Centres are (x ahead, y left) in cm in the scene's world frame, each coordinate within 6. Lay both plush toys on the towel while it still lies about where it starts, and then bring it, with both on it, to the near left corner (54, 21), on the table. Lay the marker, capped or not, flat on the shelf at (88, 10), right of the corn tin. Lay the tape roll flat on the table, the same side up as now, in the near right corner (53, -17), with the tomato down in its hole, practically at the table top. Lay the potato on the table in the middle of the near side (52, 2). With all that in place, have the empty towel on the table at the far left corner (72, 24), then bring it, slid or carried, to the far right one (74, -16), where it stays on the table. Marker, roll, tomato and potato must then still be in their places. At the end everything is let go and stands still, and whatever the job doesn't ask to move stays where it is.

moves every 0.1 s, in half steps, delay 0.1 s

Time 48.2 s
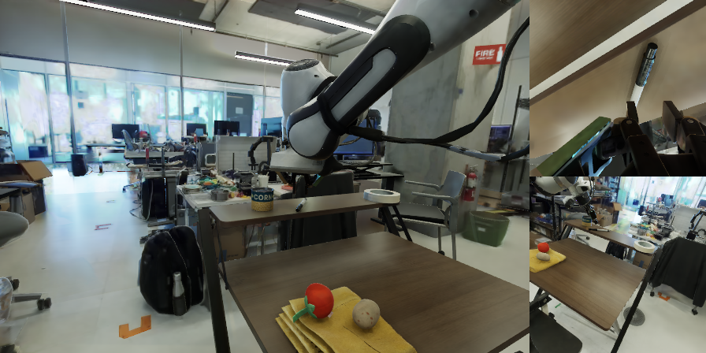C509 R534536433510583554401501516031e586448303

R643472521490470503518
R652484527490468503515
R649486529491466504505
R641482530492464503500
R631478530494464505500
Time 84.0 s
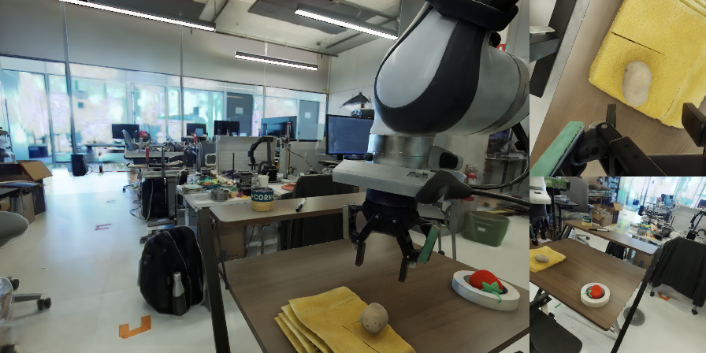C509 R549556349497600501423497564064e595409279

R512498506498506491500
R514498505498506491500
R511500504500504493500
R508500501498504494500
R506500501498504494500
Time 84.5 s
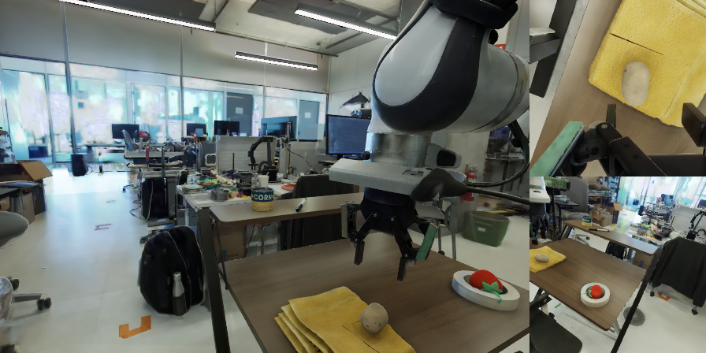C509 R550556350499600500424499565064e594409278

hold
hold
hold
R498504501
hold
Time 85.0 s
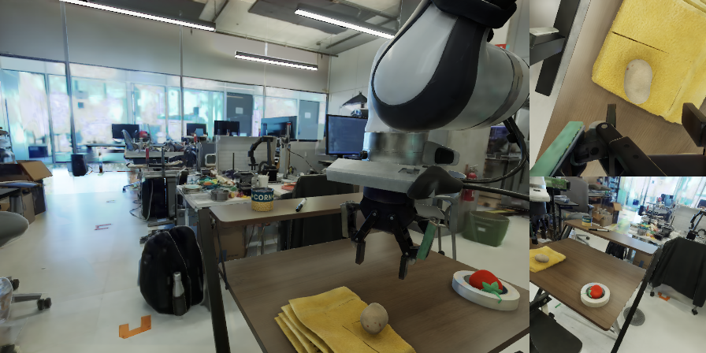C509 R551556350500600500425501566064e594409278

hold
hold
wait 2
R502518499
R500538497
R500568497
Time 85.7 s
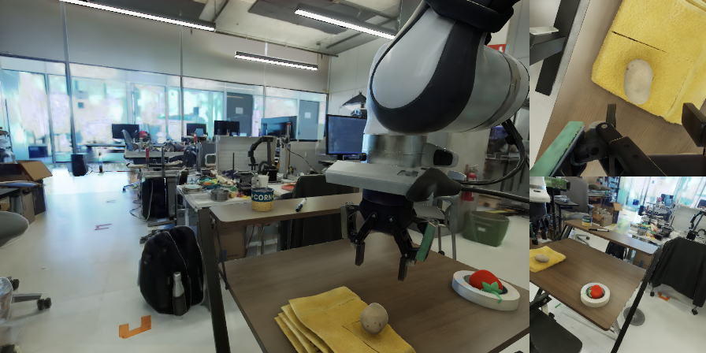C509 R551557350501600499425501566064e593411279

R496590498
R491602502
R491606504
R492586509502500506500
R490566510500498507500
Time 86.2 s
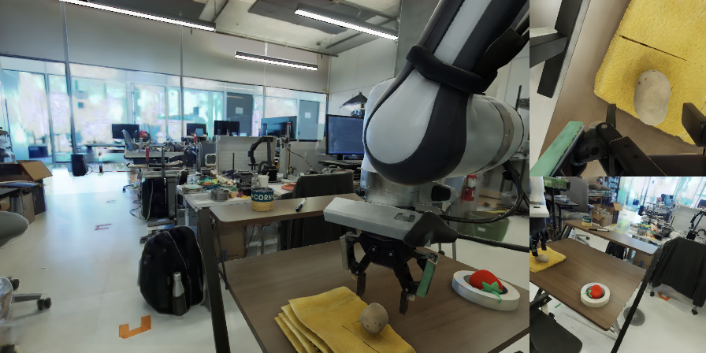C509 R552574348504600499425503567064e587419284

R488544511502498509500
R488530511502498509500
R489518508502498509500
R490510507500496507500
R491504504500496507500
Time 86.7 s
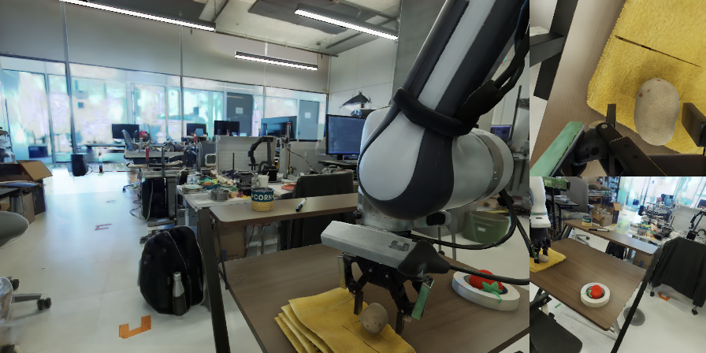C509 R552579349503600500426503567064e585424286

R491502504500496507500
R492502503500498507460
R494504502500498507460
R497504502500498507460
R498502501501498504460
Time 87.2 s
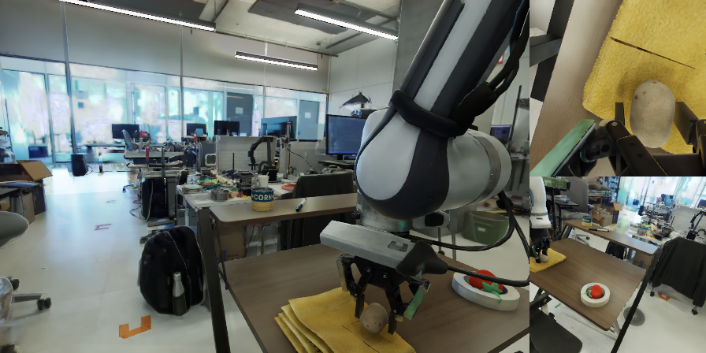C509 R550579349501600500425501566035e585424287

R500502500501498502460
R500500497500500500469
R502482496500500500469
R502464496500500500469
R510436500
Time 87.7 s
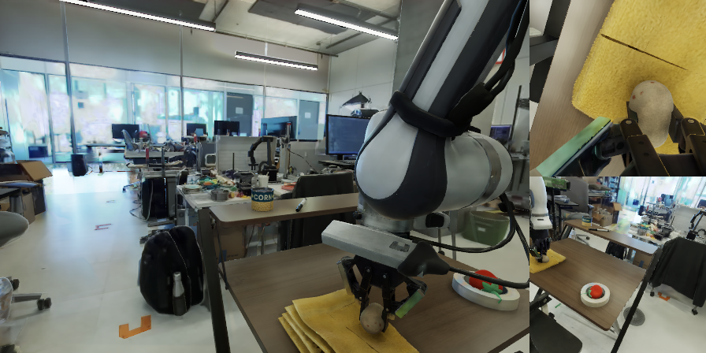C509 R550579350500600500425500566031e586423288

R517412503
R524410499
R528416491
R527440483
R522462479498498494490
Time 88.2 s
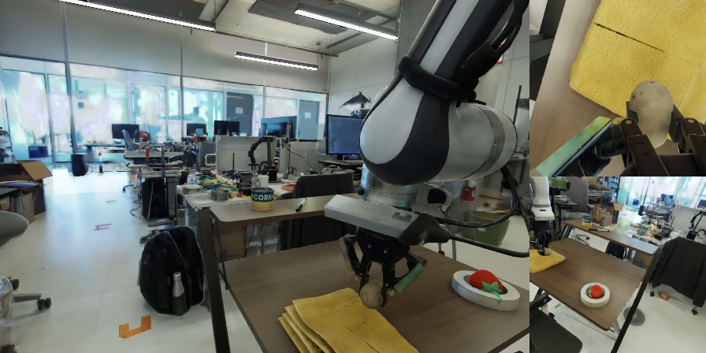C509 R551569353497600501425497567031e589418286

R519476479497498492490
R517484480497498492490
R515484484498498494490
R515484486498498494490
R512484489
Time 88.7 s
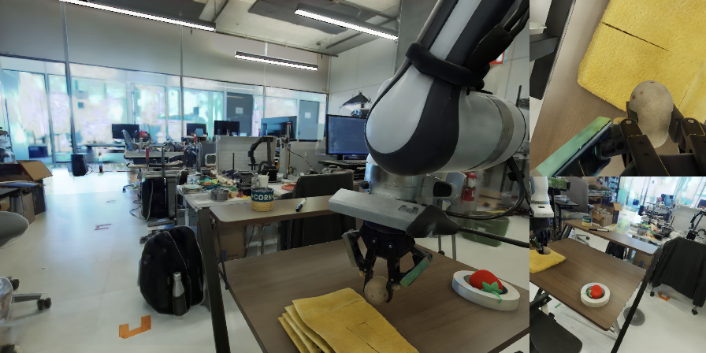C509 R552567352499600501424499565031e591416284

R507486490
R502490493
R500496497
hold
R500504503
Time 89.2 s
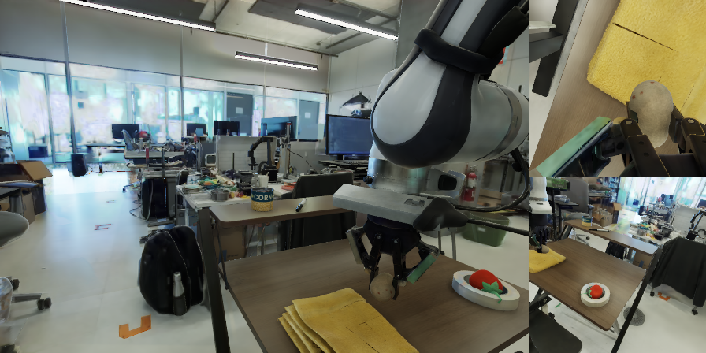C509 R553565350500600500424500565031e591414282

R500504503
R500504503
R500504503
R500504503
R500504503
R500504503
R500504503
R521504512500482500490
R541506519500464500490
R574508532500438500490
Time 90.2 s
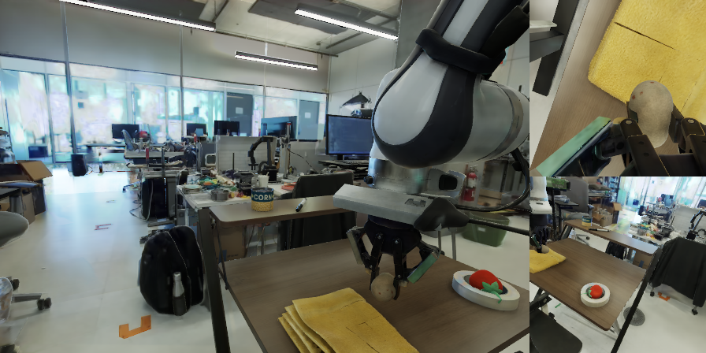C509 R557566351502600500419501559031e594414285

R598506542500418503490
R612504547501406504490
R615498547499400506490
R601504539499402506490
R587512533500408507490
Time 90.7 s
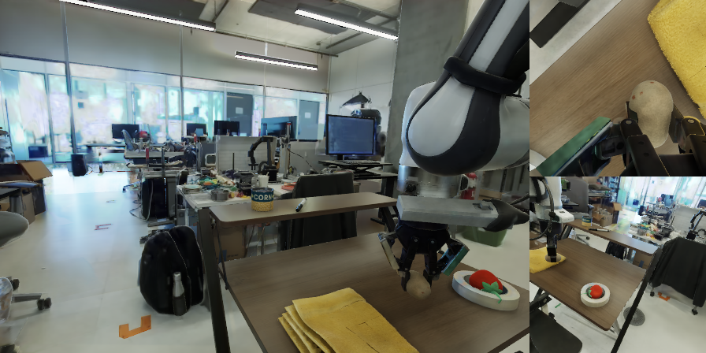C509 R578569360503600499400503508031e602415293

R551540519502434506490
R524566509502460506490
R500574503504478505490
R488574501502486503490
R486560508502490503490
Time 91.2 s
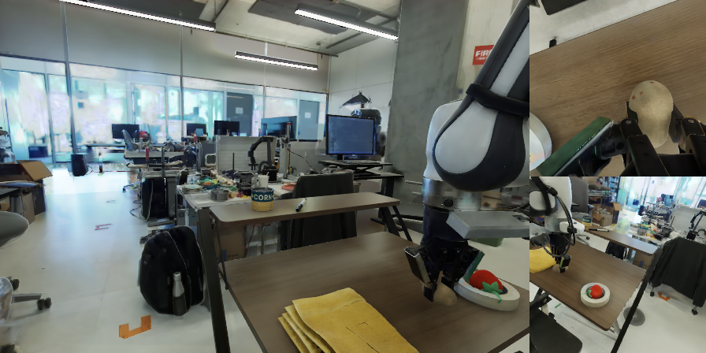C509 R585577360502600498401502488031e607418300

R486546515504492505490
R488528521504494505490
R490516520504494505490
R490510520504496505490
R490506517504496505490
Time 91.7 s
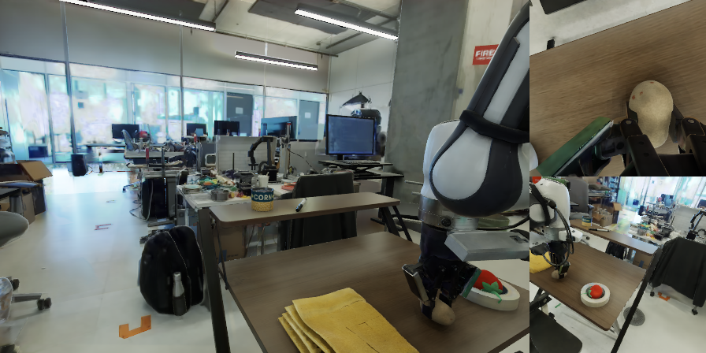C509 R584582360502600498401502487031e605422302

R490506517504496505527
R492506516504496505527
R494506512502496503527
R496506508501498504519
R498504504500498503510
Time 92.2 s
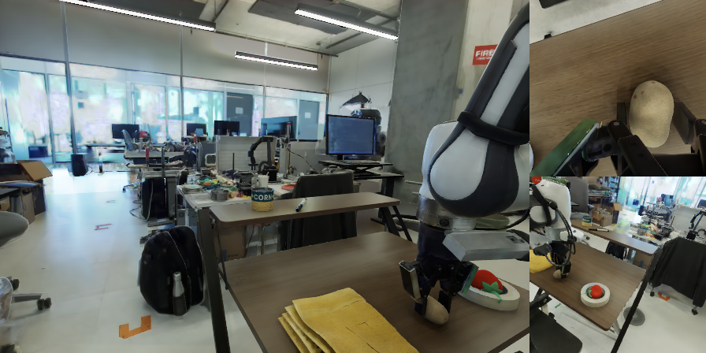C509 R583583362501600500401501485057e606423303

hold
hold
hold
R498498497
hold
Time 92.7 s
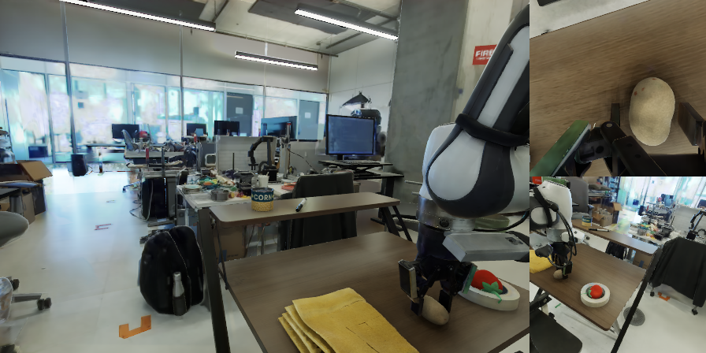C509 R583583362500600500401500484058e607423304

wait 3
R500474497500498500500
R500452497500494500500
R490416493500486500500
R481386484499480498500
R449394458498476497482
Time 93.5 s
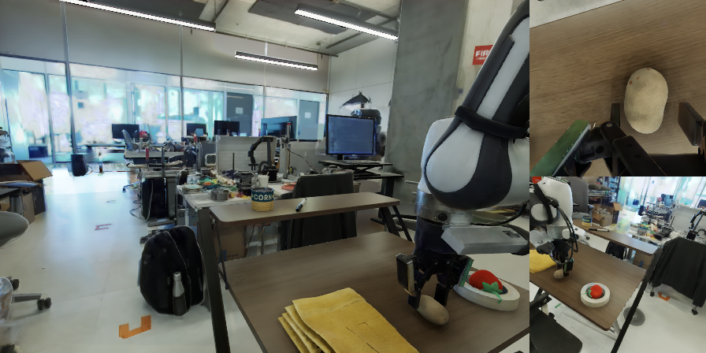C509 R581577364498600501402498480058e606420301

R422414438498472497482
R403452423498472494485
R394482417498474494495
R416498430498482494500
R439504448498490494500
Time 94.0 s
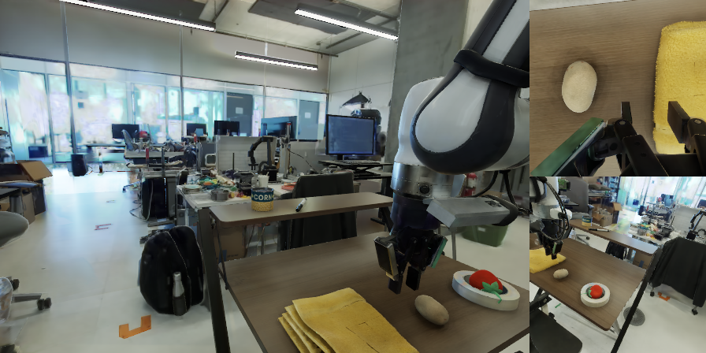C509 R560568353497600500407498462040e603414293

R475504473498496494500
R500504490500500493500
R510502500500502493500
R511502502500504493500
R511502502498504494500
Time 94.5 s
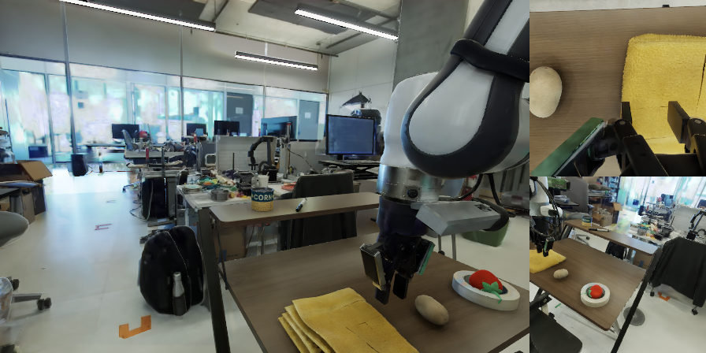C509 R557568350498600500408498460040e600414291

R511502502498504494500
R508500501
R504500502
hold
hold
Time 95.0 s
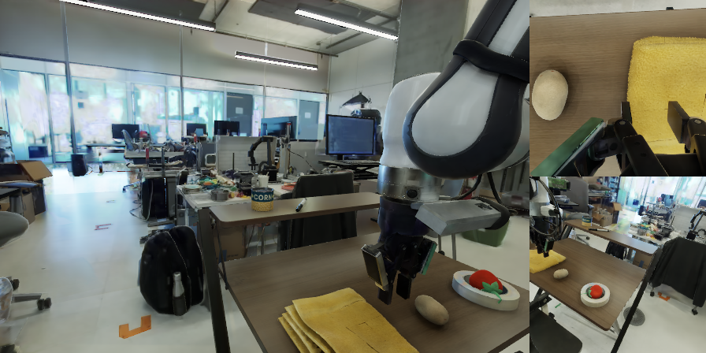C509 R558568350500600499408500461040e600414291

hold
hold
hold
R503522498
R506544495501502502500
R510568493
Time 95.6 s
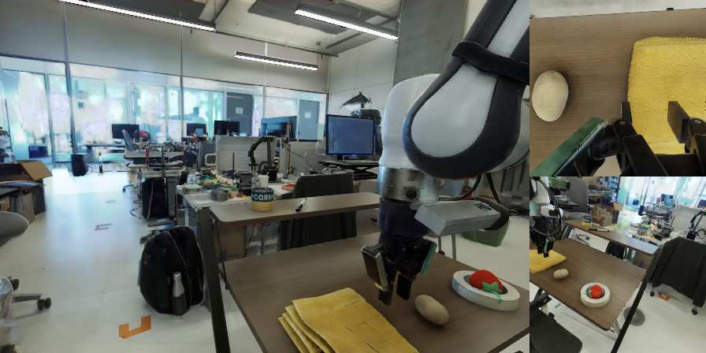C509 R559571349501600499408500462040e599416293

R510586493504504502500
R505578496502504503500
R500562500502504503500
R494544505502504503500
R489530508504504505500
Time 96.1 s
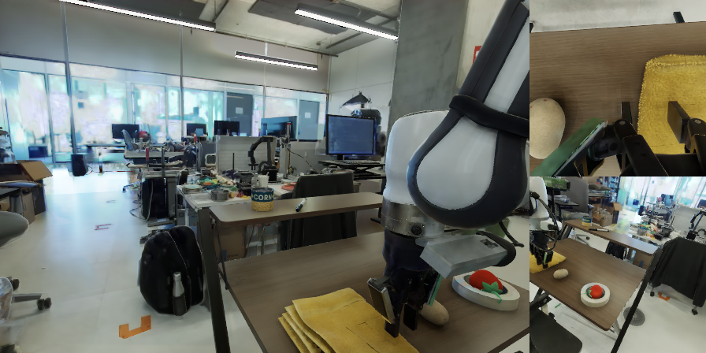C509 R561582348503600499407502463040e596422296

R489518508504504505500
R492516506502502506500
R492514503502502506500
R492514503502502506500
R492514503502502506500
R492514503
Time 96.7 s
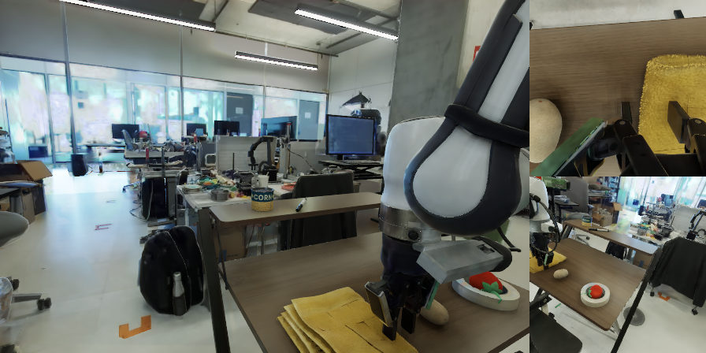C509 R561583348502600499407502463040e596423297

R494512502
R497512500
R499512498501500502460
R499512498501500502460
R500512497500500500463
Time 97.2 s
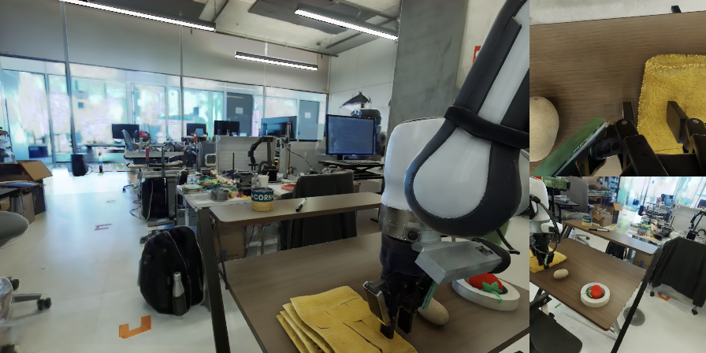C509 R559583349500600500407500463027e596424297

R508514497500500500474
R512508496499502498483
R508502491499500498491
R508494491499500498491
R508486491499500498491
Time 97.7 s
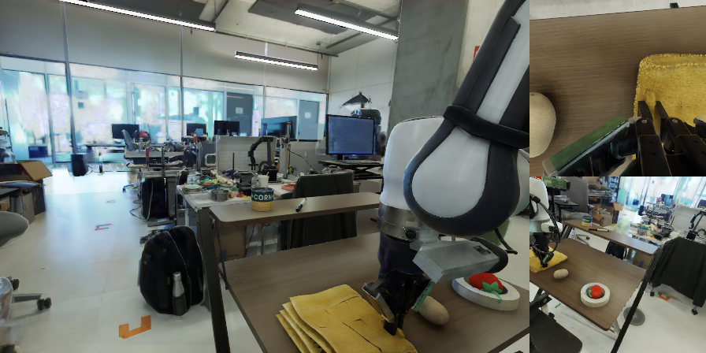C509 R559583350500600501407500464009e596423297

R508486491
R508486491
R508486491
R508486491
R508486491
R508486491
R507488492
R504490492
R500492497
R499494498
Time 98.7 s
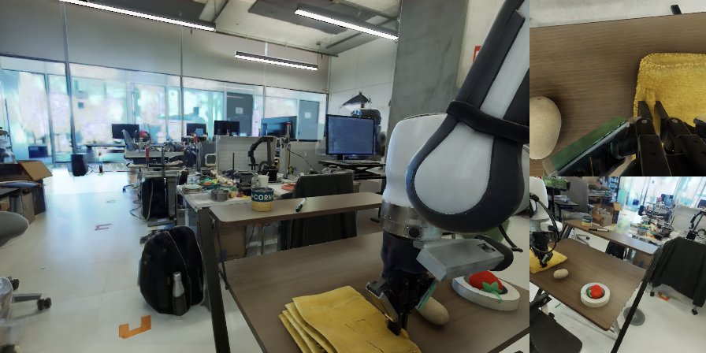C509 R560581348500600500407501464009e596422296

hold
hold
hold
hold
hold
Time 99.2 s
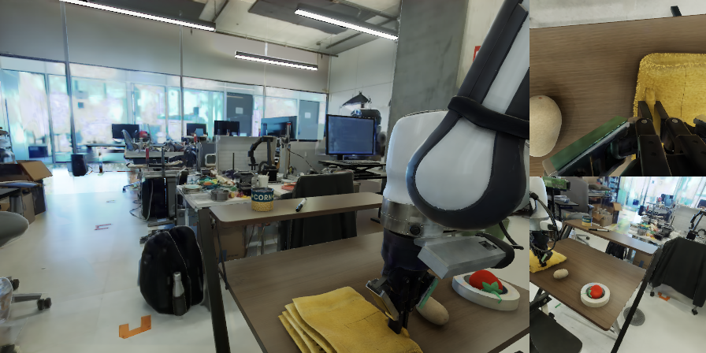C509 R560581348500600500407500464009e596422296

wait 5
R487502520
R477502537
R455502573500502500491
R436504605
R417510634500504500491
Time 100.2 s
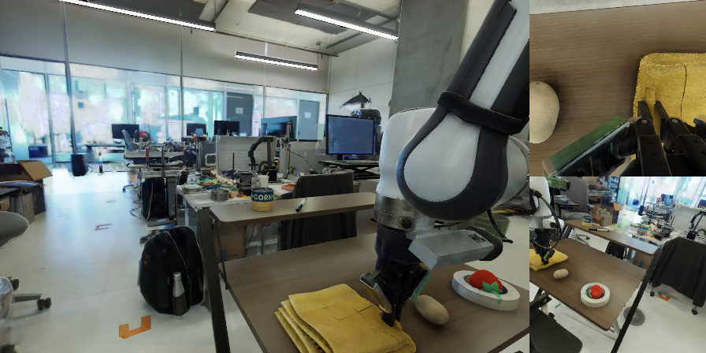C509 R556578354500600500407500464009e596424297

R407518651
R410526647500506500491
R415532640500506500491
R433534612500506500491
R448534588501506502491
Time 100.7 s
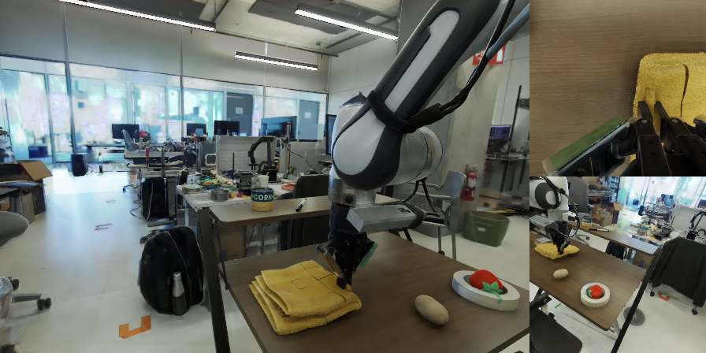C509 R542577376500600500407500464009e592434302

R468530558501506502491
R483526537500506500491
R491520524500506500491
R494516519500506500491
R496514515500506500491
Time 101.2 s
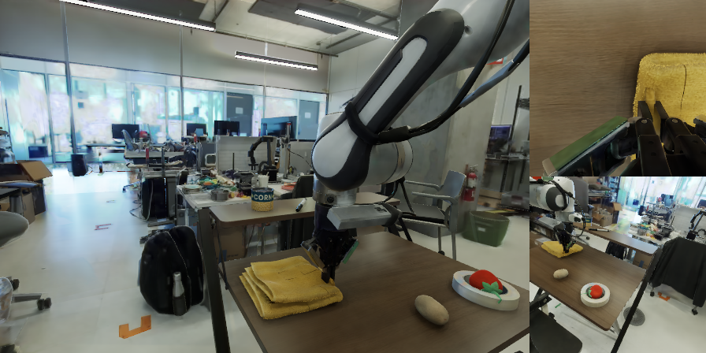C509 R538579382500600500407500464009e591442305

R498514514500508500491
R498512511500506500491
R499510508
R498506504
hold
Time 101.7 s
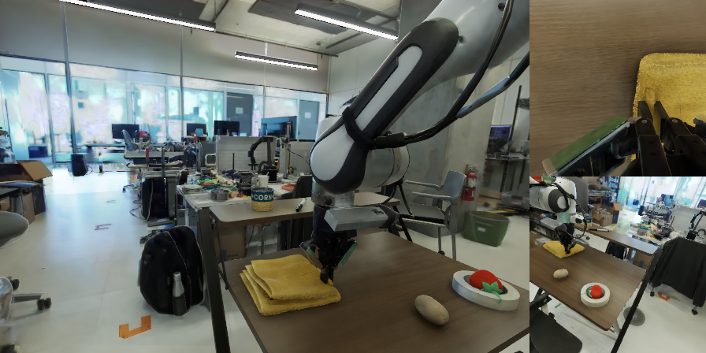C509 R538581384500600500406500467009e591444306

hold
R500496497
R500496497
R503498498
R503498498
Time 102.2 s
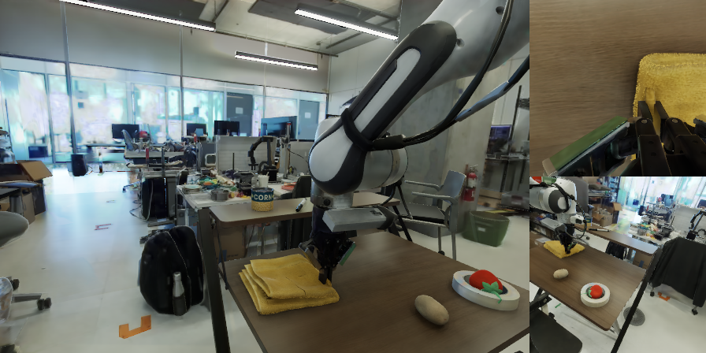C509 R538581384500600500406500467009e591445306

R503498498
R503498498
R503498498
R503498498
R523498508
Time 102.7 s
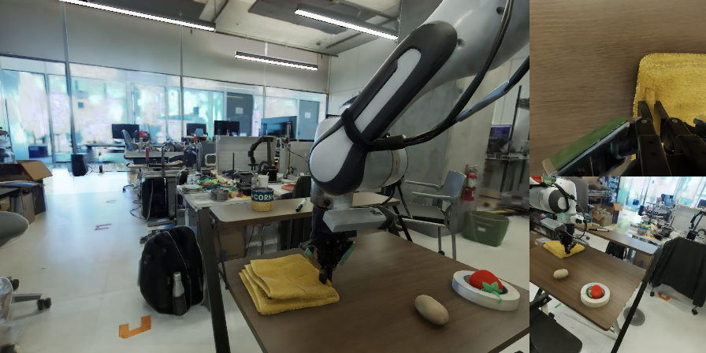C509 R538581384500600500406500466009e591445306

R543498518
R585498537
R616496553
R645496564500494500491
R660492571501492502491
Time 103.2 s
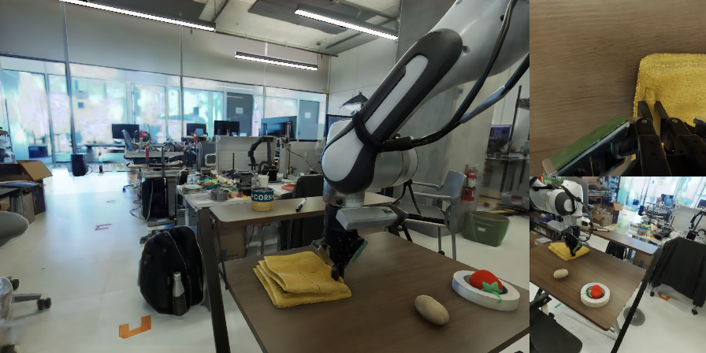C509 R551582391501600499405501469009e597445310

R664492573501490502491
R660492571501490502491
R654494570502490503491
R650494571502490503491
R646494573502490503491
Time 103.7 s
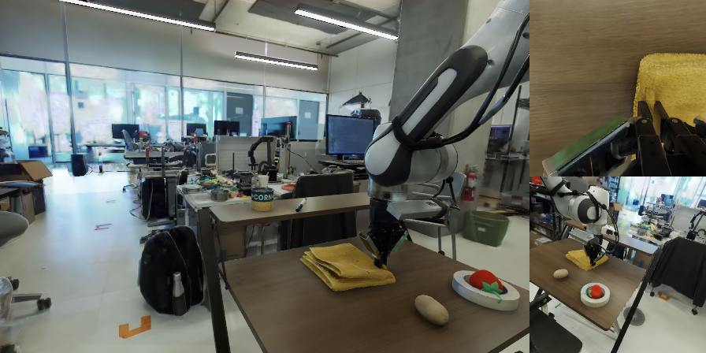C509 R587581407501600499406501467009e612444317

R644494577502490503491
R644498580500490503491
R643504586500490503491
R631510582501490502491
R620514581501490502491
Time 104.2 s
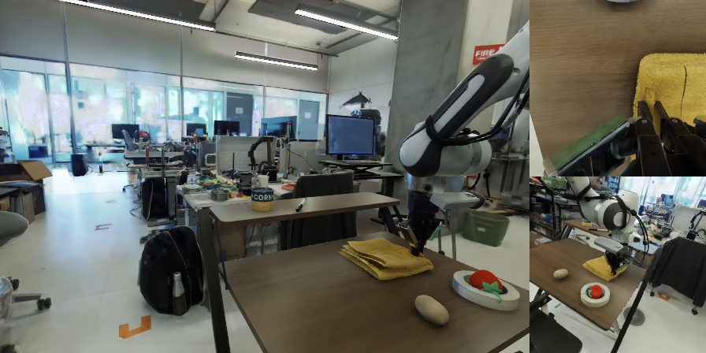C509 R617579420501600499406501466009e625448322

R586518566501490502491
R555516554502490503491
R521516539502490503491
R499514526503490500491
R489512518503492500531
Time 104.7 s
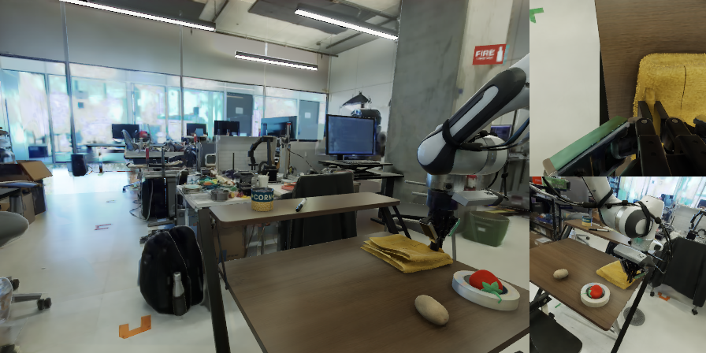C509 R628580426500600499406500465009e632453324

R488510514503492500531
R491510512501492502530
R493508510503492500521
R494508509500494500511
R495508506
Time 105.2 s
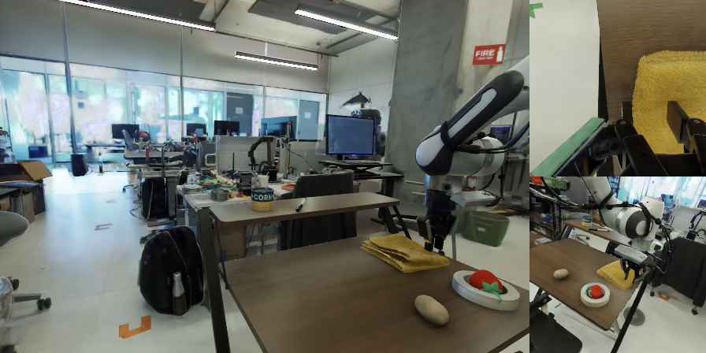C509 R627581427500600499407500462040e632455324

R496504505
hold
hold
hold
R503498498
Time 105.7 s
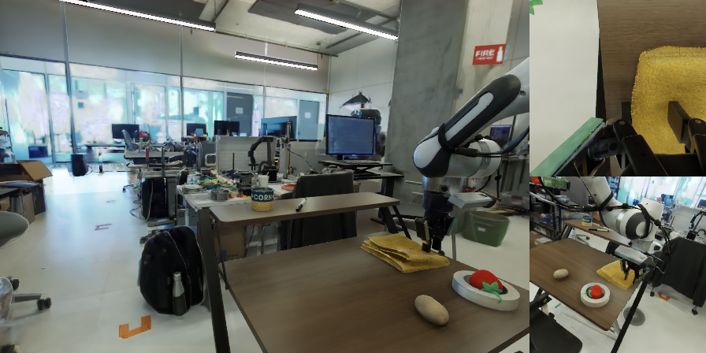C509 R626581428500600499408500462040e631457325

R500498497
hold
hold
hold
hold
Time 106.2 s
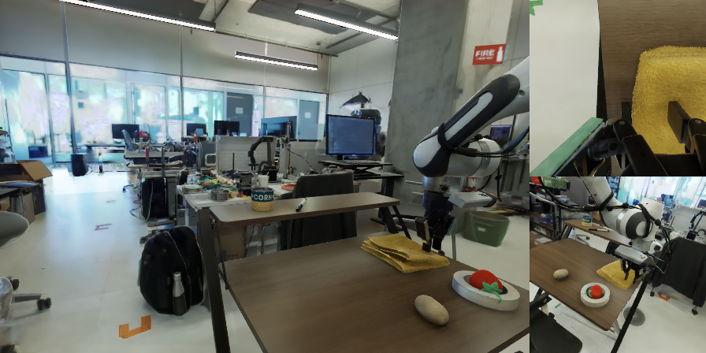C509 R626581428500600499408500462040e631456324

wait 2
R500480497
R500462497
R503424488
R508392477
R518370444500500500540
R529360414498500501540
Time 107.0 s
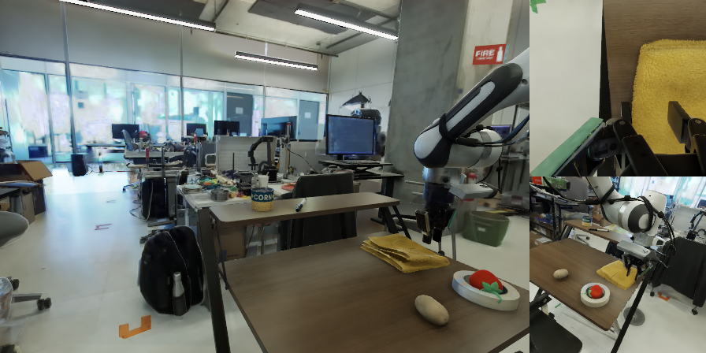C509 R628569428500600501408501462048e632446321

R539366381497500500540
R544374361498500501537
R541392360500500500527
R534408368501500502518
R525430392501498502508
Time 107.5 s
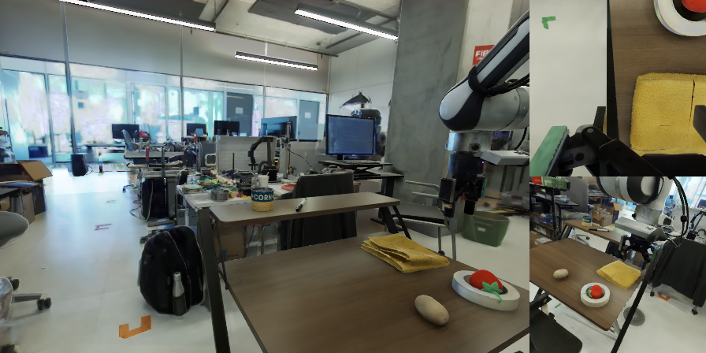C509 R635550413501600498407500463090e633425313

R515448416
R507468445
R502484466
R501494482
R500498490506498501500
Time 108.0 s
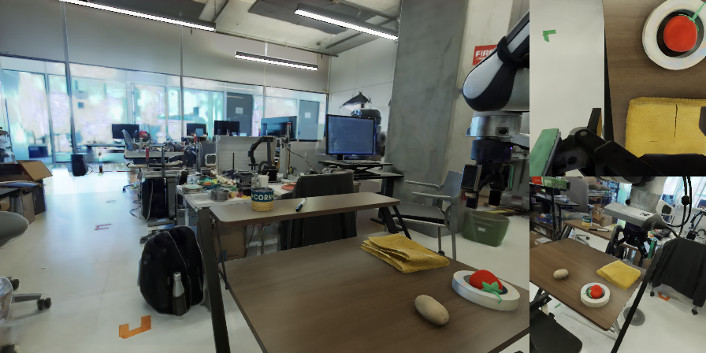C509 R637544403500600497407499463089e635414305

R499496496506498501500
R499494496506498501500
R499494496
R498494497
R498494497
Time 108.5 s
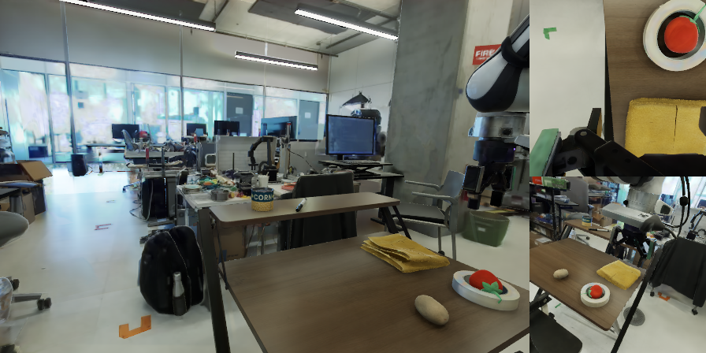C509 R637543402500600500407500462089e635413304

hold
hold
hold
R502504503
R502504503
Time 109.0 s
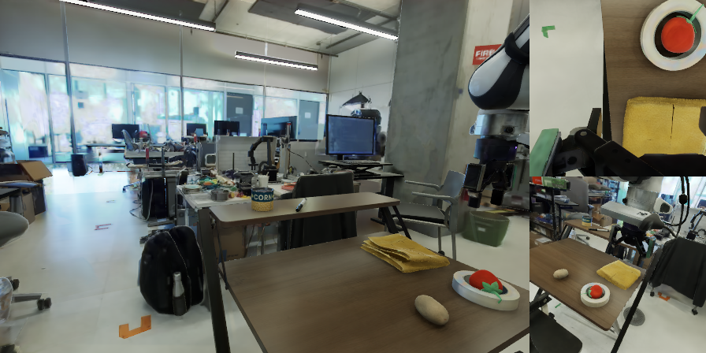C509 R637543402499600500408499462089e635412303

R502504503
R501504502
R500504503
R500504503
R500504503
R500504503
R500504503
R500504503
R500502503
R501502504
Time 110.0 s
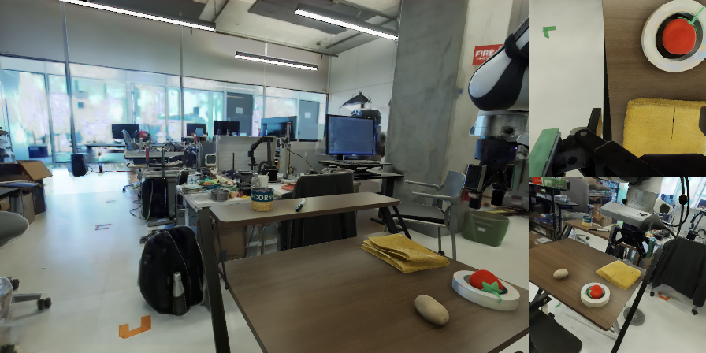C509 R637543402500600500408500461089e635412303

done
